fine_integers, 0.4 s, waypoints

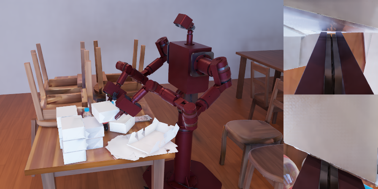R 585 10 210, 61 26 -75, 76 5 64, 0. L 568 195 205, 63 -28 -72, -76 -7 -64, 0. Camera 949 1677 903, -32 -88 -34, -94 34 0
58485,954,21032,17448,20259,9097,0,56813,19523,20492,-18642,19238,-9926,0

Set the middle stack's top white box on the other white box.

56404,1685,20999,18011,19644,9016,0,55849,20138,20561,-18141,19958,-10153,0
